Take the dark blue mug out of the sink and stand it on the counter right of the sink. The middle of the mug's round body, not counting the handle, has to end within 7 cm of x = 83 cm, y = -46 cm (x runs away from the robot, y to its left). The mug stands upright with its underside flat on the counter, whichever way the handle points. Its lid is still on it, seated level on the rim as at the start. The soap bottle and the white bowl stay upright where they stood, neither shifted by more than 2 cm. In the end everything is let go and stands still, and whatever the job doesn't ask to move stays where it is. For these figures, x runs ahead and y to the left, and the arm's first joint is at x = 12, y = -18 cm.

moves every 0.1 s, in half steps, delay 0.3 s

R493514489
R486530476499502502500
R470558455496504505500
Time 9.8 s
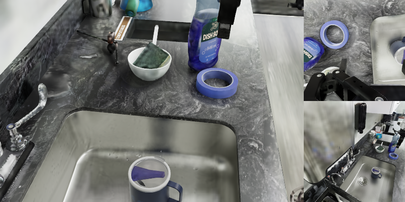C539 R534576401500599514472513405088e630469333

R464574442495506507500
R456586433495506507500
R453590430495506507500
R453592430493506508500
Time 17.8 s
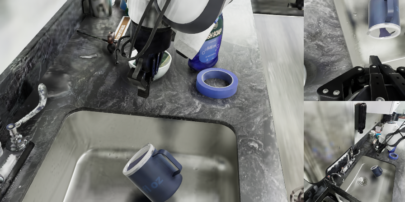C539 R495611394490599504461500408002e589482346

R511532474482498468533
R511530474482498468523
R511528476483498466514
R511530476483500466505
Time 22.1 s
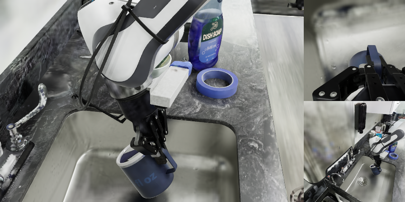C539 R506640376532593481463494407014e569502352

R495496502522500540490
R493496502517502534490
R490496503516502531490
R493494502511500523490
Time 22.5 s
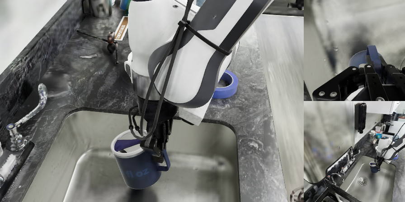C539 R504640377505600495463497407014e577492348

R497494497507500515490
R494494498502500507490
R496494501
R496496499
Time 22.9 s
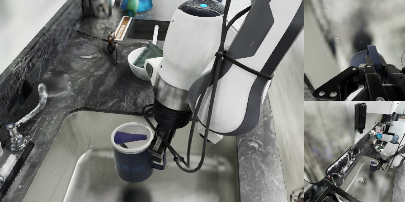C539 R503640378482598507463500407014e579489346

R496496499
R497496497
hold
hold
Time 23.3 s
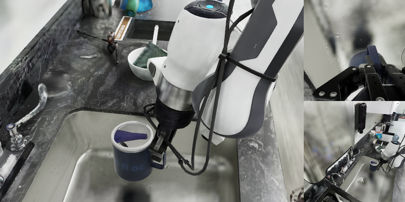C539 R502640378480598508462500407014e579489346

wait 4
R499482502
R497464503
R495432509
R495414515
R490404528
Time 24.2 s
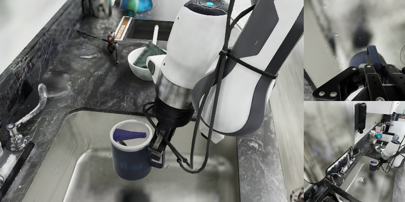C539 R502638378480598508463499407014e580488346

R483404541
R469422561
R462436575
R453464589
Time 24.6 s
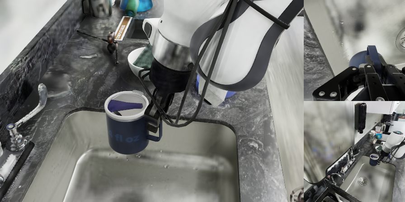C539 R500619382479598508463499407014e591480343

R448484596
R443504598
R445510599
R450524586
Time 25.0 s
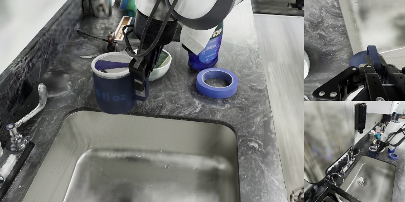C539 R493606396479598508463500407014e593480345

R455540575
R474552542
R488548517
R496530499
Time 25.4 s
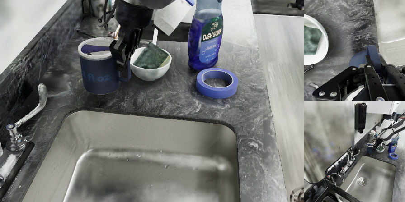C539 R482609418480598508463500407014e582490355

R496520501
R497512503
R497504503
hold
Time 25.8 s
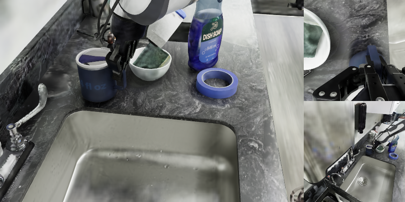C539 R480618421480598507463499407014e577496359

hold
hold
hold
hold
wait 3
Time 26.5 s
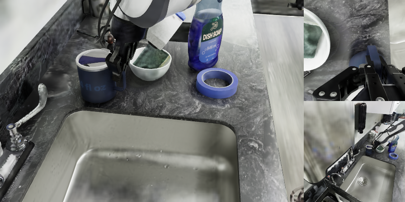C539 R479619422480598508463499407014e577497359

R500502500500500500540
R502504501500500500540
R502502501500500500539
R500500500500500500529
R503478497500500500520
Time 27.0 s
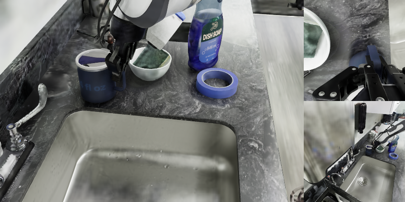C539 R479619422480598508463499407020e577497359

R508460495500500500511
R522426491501500498506
R532406488
R535402485501500498531
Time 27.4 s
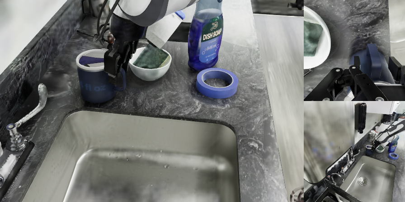C539 R479616422479598508463499407053e578495358

R535410485499500497529
R527444491501500498528
R518464492500500500519
R510490495500500500510
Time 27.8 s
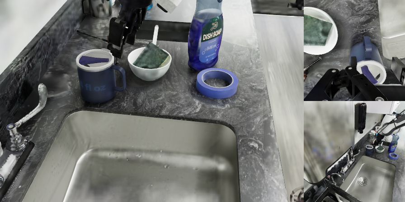C539 R483599420479598508463500407061e586487354

R505498498
hold
hold
hold
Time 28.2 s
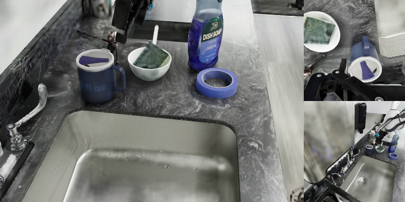C539 R487590419479598508463500407089e592482351

hold
hold
hold
hold
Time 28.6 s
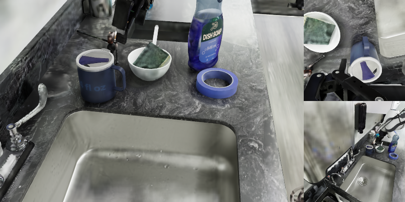C539 R487590419480598508463500407089e592482351

hold
hold
hold
hold
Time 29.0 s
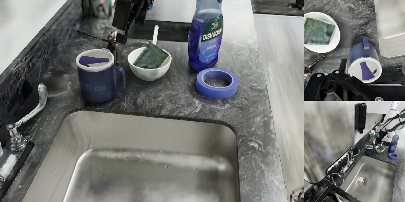C539 R487590418480598508463500407089e592482351

hold
hold
hold
hold
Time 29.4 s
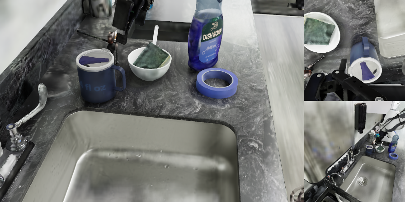C539 R487590418480598508463500407089e592482351

done
